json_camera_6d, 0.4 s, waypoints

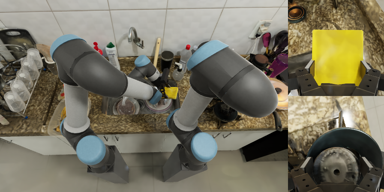R 527 68 1002, 6 67 74, -28 72 -63, 73. L 151 -26 1036, 58 56 59, -28 82 -50, 65. Camera 998, 0 -52 -85
{"right": {"position": [0.527, 0.068, 1.002], "rotation": [0.959, 0.169, -0.226, -0.277, 0.722, -0.634], "gripper": 0.073}, "left": {"position": [0.151, -0.026, 1.036], "rotation": [0.766, -0.120, -0.631, -0.285, 0.817, -0.501], "gripper": 0.065}}

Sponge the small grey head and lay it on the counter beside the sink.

{"right": {"position": [0.522, 0.055, 0.989], "rotation": [0.960, 0.168, -0.223, -0.273, 0.723, -0.634], "gripper": 0.033}, "left": {"position": [0.150, -0.026, 1.035], "rotation": [0.767, -0.120, -0.631, -0.284, 0.818, -0.500], "gripper": 0.026}}
